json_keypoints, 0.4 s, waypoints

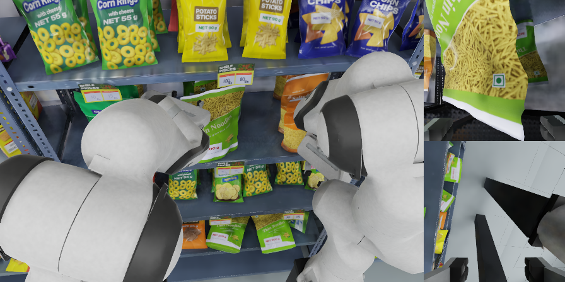R 251 -283 66, -33 31 -89, -92 -31 23, 51. L 429 99 271, 84 -52 -16, 53 85 6, 76. Camera -290 96 865, 67 -7 -74, -10 -99 0
{"right": {"points": [290.4, -320.1, 173.0, 284.0, -272.3, 57.5, 218.4, -294.1, 74.1]}, "left": {"points": [328.6, 160.9, 290.9, 455.0, 139.5, 274.2, 403.9, 58.2, 268.7]}}

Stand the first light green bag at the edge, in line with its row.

{"right": {"points": [290.5, -319.0, 173.5, 285.5, -271.6, 57.3, 217.3, -294.1, 74.6]}, "left": {"points": [298.3, 175.1, 303.8, 421.5, 158.6, 267.1, 372.6, 73.8, 271.8]}}
